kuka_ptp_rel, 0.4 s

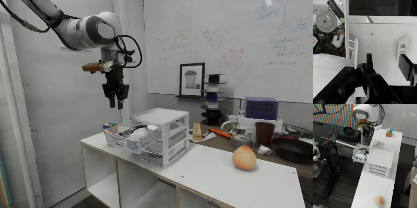R joints 20 14 -8 -109 3 124 6, 598 131 216, 0 3 -100, -6 100 3, 45. Camera 220 -402 335, 75 63 -18, 64 -77 -3

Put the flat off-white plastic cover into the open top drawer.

PTP_REL {A1 1.72, A2 5.25, A3 1.34, A4 4.71, A5 0.22, A6 0.30, A7 3.12}
GRIP(44.9)
